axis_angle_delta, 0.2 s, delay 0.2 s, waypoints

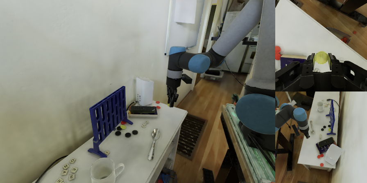R 379 -138 153, -1 0 -100, -42 91 1, 29. Camera 323 548 525, 32 -85 -42, -93 -36 1

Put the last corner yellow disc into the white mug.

position: 11.3 13.0 -0.3; rotation: 0.03 -0.88 0.48 0.2; gripper: 0.0
